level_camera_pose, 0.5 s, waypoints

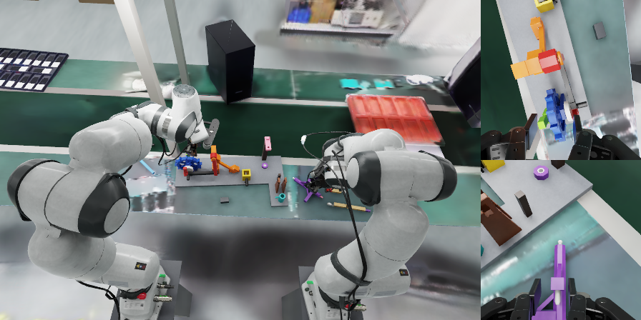R 357 1121 573, -40 86 32, 63 0 77, 36. L -164 929 628, -1 100 5, -27 4 -96, 46. Camera 1185, 2 85 53, 100 -2 0
R589780393460586532563500577036 L459732407499600505473504404046

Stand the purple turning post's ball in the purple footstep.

R589783395462587533563498578000 L501718421500600503421502439046
